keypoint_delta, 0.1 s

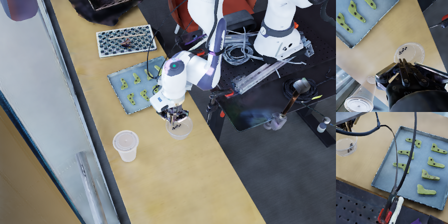R 19 1167 773, 1 100 0, 98 0 -20, 9. Camera 1241, 0 82 58, 100 0 0

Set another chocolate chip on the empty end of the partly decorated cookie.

R505501502491499500500500498
